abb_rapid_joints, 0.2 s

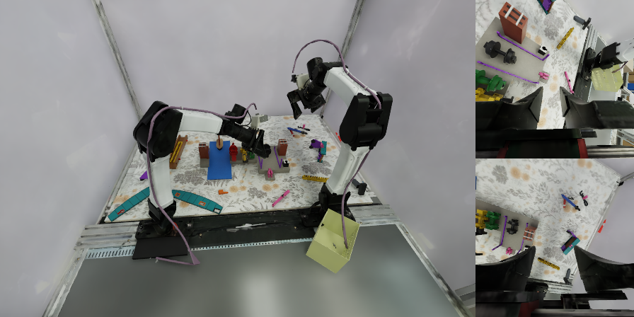R joints 2 95 97 -59 -2 -19, 393 -289 239, 56 7 -82, 34 -93 14, 86. L joints -45 102 70 -11 36 -6, 244 -84 140, 1 -84 -55, -83 -31 46, 40. Camera -381 67 707, 73 -6 -69, -8 -100 0
T_ROB_R: MoveAbsJ [2.0,95.1,97.4,-58.5,-2.4,-19.4], vmax, fine, tool0;
T_ROB_R: g_MoveTo 85.8;
T_ROB_L: MoveAbsJ [-45.3,101.9,70.5,-10.8,35.9,-6.2], vmax, fine, tool0;
T_ROB_L: g_MoveTo 39.5;

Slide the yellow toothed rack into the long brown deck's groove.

T_ROB_R: MoveAbsJ [0.7,92.3,96.2,-52.5,-4.2,-16.5], vmax, fine, tool0;
T_ROB_R: g_MoveTo 86.3;
T_ROB_L: MoveAbsJ [-48.7,107.5,76.5,-6.4,35.3,5.4], vmax, fine, tool0;
T_ROB_L: g_MoveTo 45.2;
